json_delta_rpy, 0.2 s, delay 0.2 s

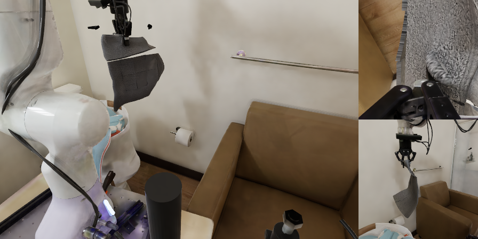R 560 161 384, -1 -2 -100, 53 85 -2, 31. Camera -261 -374 571, 81 27 -53, 32 -95 0

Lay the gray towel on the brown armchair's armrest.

{"arm": {"position": {"x": 7.4, "y": -28.2, "z": -4.5}, "rotation": {"roll": 0.2, "pitch": 0.1, "yaw": -4.1}, "grip": 0.00}}
